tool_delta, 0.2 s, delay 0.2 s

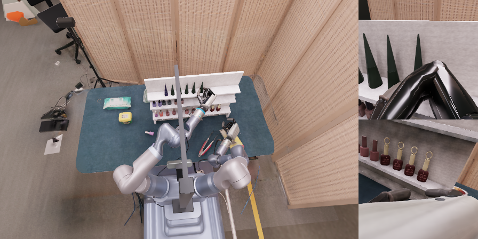R 318 1181 598, -49 2 87, 84 -26 47, 23, tips -11 94 115, -30 116 140, -36 77 107, -45 70 82, -59 66 70. L 129 928 684, -40 13 91, 92 0 40, 17, tips -1 93 111, 17 113 143, 21 79 91, 37 76 80, 50 77 62. Camera 1289, 0 89 46, 100 0 0

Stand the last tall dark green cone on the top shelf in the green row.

R500500500500500500504t500500499i500499500l500500500 L500498501500500500515t501499503i500503501
